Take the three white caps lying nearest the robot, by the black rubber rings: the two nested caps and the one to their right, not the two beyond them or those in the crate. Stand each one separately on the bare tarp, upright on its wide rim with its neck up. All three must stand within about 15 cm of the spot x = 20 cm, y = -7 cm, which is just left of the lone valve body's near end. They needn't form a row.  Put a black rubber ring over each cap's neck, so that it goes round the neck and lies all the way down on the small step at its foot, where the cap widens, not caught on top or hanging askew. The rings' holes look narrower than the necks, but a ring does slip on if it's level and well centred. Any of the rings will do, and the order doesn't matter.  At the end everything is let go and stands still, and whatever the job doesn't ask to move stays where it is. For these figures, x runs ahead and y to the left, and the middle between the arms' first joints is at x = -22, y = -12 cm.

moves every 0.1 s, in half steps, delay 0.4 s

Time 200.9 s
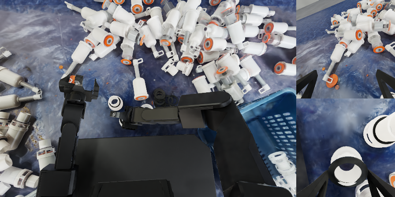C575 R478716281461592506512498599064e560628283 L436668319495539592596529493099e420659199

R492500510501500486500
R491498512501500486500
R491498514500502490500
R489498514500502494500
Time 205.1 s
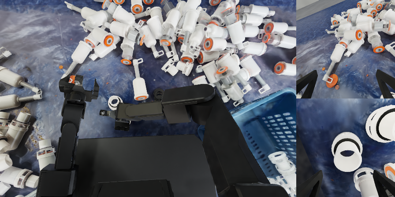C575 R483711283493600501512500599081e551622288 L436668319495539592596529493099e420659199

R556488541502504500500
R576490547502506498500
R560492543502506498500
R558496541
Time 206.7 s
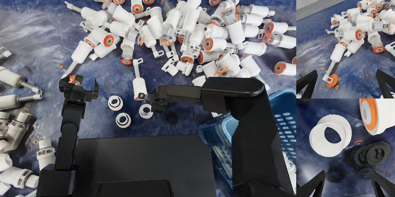C575 R521716301494600497516503599075e577612288 L436668319495539592596529493099e420659199

R568520541
R582526550504506492500
R566520539504506492500
R547524528504506494500
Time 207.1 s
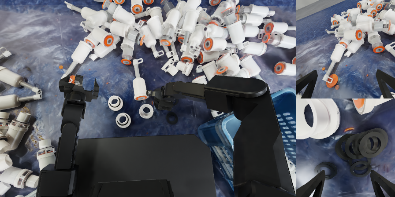C575 R531720305495600496517504598075e579612288 L436668319495539592596529493099e420659199

R533530514
R528534507
R514528505
R508520508
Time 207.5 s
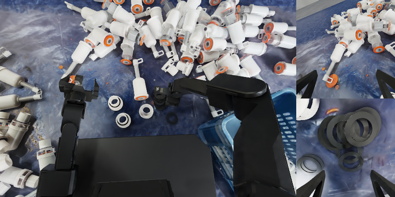C575 R543725313498600499520501598075e578613287 L436668319495539592596529493099e420659199

R508512508
R508512504
R502514502
R498516502
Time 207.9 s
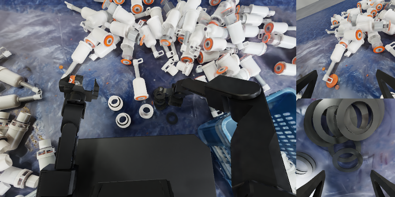C575 R546730313498600499521501598075e576615287 L436668319495539592596529493099e420659199

R496516500
R500514500
R500508502
hold
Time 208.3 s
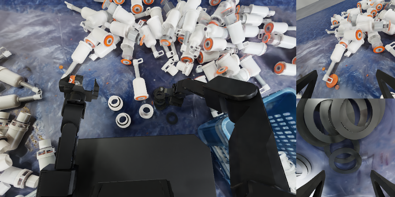C575 R547732313498600499521501598075e574617286 L436668319495539592596529493099e420659199

R498500504
R498498504
R498500502
R498498502
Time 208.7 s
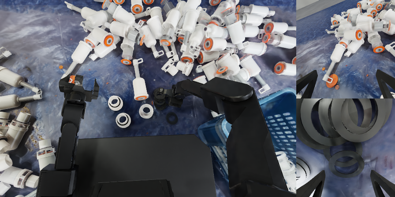C575 R547734313499600499521501598075e573618286 L436668319495539592596529493099e420659199

R498498502
R498498502
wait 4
R498506500
R498512498
R498514498
R504520492
R508522490
R508516494
R506510496
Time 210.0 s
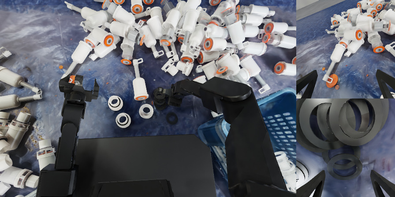C575 R546735314498600500520501598075e571619286 L436668319495539592596529493099e420659199

R506510496e502512492
R504510494e504512492
R498508494
hold
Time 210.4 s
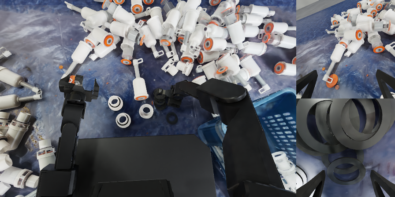C575 R547737313499600500520501598075e569621285 L436668319495539592596529493099e420659199

hold
hold
hold
hold
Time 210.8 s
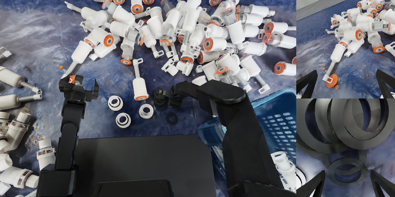C575 R547738313499600499520501598075e569622285 L436668319495539592596529493099e420659199

hold
hold
hold
hold
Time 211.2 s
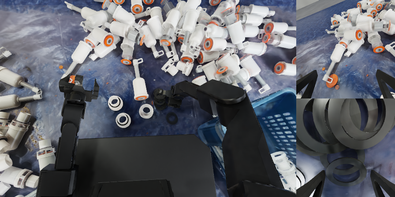C575 R547738313499600499520501598075e569622285 L436668319495539592596529493099e420659199

R500500498
R500498498
R500498498500500500495
R502498498500500500495
R500498498500500500495
R502498500500500500495
R504498500500500500495
R504498502500500500495
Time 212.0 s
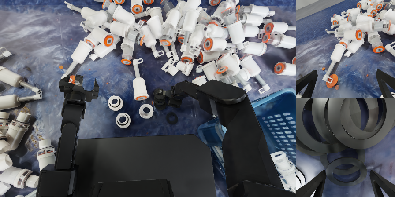C575 R547738313499600499520501598070e570622285 L436668319495539592596529493099e420659199

R502498502500500500495
R502498502502500500495
R500500502502500500495
R502494500500500500508
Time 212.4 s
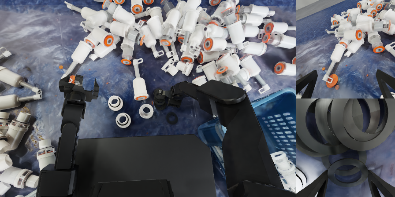C575 R546738312499600499520501598064e570622285 L436668319495539592596529493099e420659199

R504492500
R504478502
R510466504
R509438512
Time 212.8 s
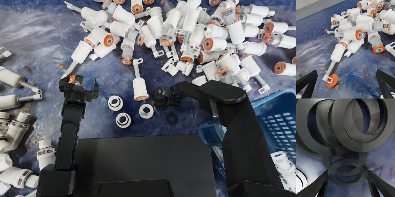C575 R546738312499600499520501598064e570622285 L436668319495539592596529493099e420659199

R505418516
R497440514
R494472508
R494496502
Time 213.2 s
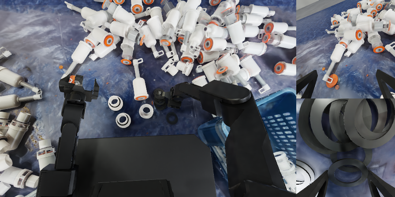C575 R547731311500600498520502598064e576618285 L436668319495539592596529493099e420659199

hold
hold
hold
R479486485502500508500
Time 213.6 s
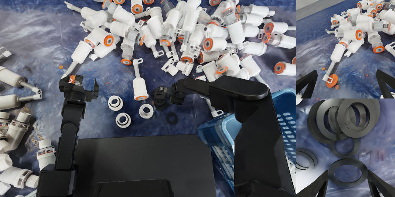C575 R546726312499600499520501598064e581613286 L436668319495539592596529493099e420659199

R455472470503498514500
R450468462501494518500
R448468462501494518500
R448466464503494518500
R452468462503494518500
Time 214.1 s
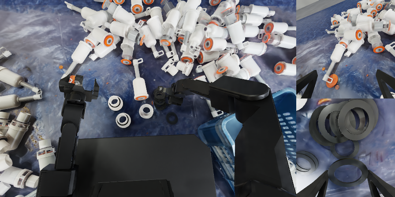C575 R542723310495600501520500598064e582613285 L436668319495539592596529493099e420659199

R450468460503494518500
R448470456503494518500
R452472458501494516500
R454482464501496512500
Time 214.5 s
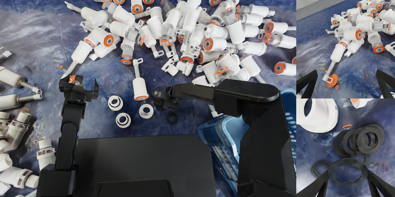C575 R532717304483598503516500599064e587612283 L436668319495539592596529493099e420659199

R461490476502498510500
R463494478500498510500
R471498485500498506500
R474502493
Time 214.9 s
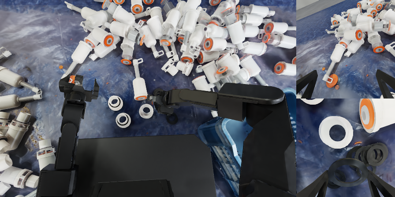C575 R522712298473596504514499599064e590612282 L436668319495539592596529493099e420659199

R472506497
R468510497
R472512499
R480512501
